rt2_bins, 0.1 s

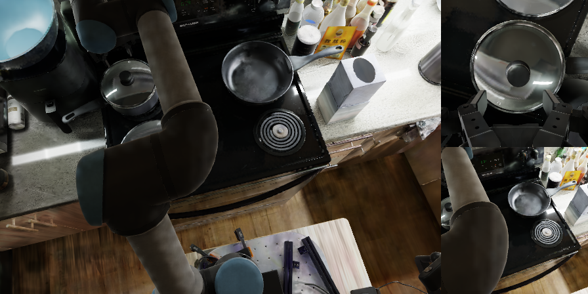R 731 81 234, 0 0 -100, -17 99 0, 65. Camera 63 24 1038, 32 -14 -94, -39 -92 0

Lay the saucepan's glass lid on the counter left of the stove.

0 128 128 128 128 128 128 60
